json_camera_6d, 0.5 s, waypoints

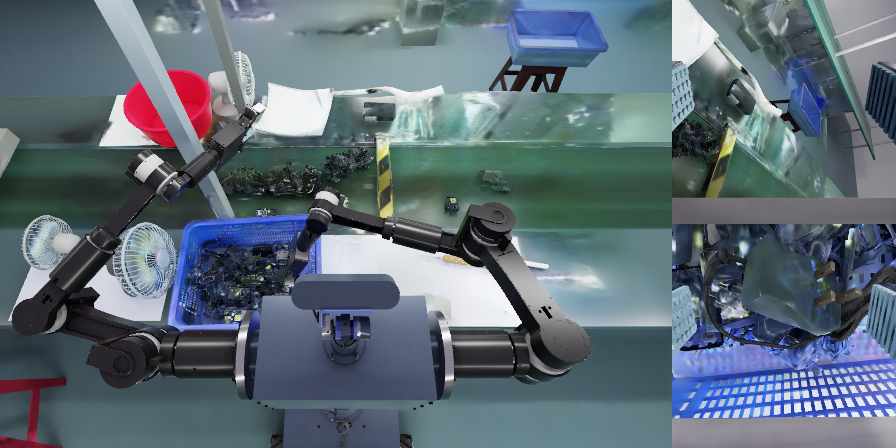R -158 151 1207, -33 44 83, 5 -87 48, 81. L -219 -291 1046, 36 -63 69, 46 -52 -71, 82. Camera 1266, -1 -49 -87
{"right": {"position": [-0.158, 0.151, 1.207], "rotation": [-0.943, -0.200, -0.264, 0.050, -0.873, 0.484], "gripper": 0.081}, "left": {"position": [-0.219, -0.291, 1.046], "rotation": [-0.811, -0.576, -0.104, 0.463, -0.524, -0.714], "gripper": 0.082}}

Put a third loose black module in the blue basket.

{"right": {"position": [-0.110, 0.078, 1.171], "rotation": [-0.901, -0.367, -0.233, 0.230, -0.857, 0.460], "gripper": 0.075}, "left": {"position": [-0.219, -0.291, 1.046], "rotation": [-0.811, -0.576, -0.103, 0.463, -0.523, -0.715], "gripper": 0.084}}
